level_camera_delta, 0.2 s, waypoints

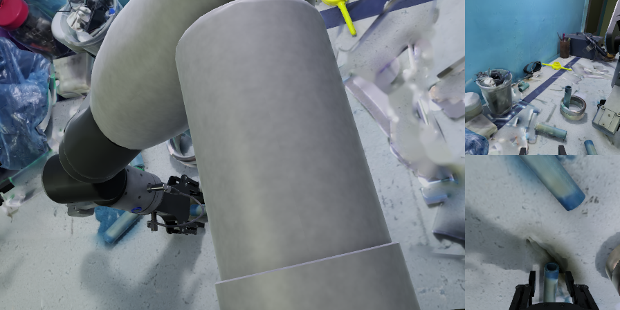R -291 661 116, 14 99 -1, 5 0 100, 40. L -572 515 161, 70 38 60, 65 0 -76, 45. Camera 685, -32 91 28, 94 33 0

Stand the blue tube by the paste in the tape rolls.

R501508501500500500501 L500500500500500500498
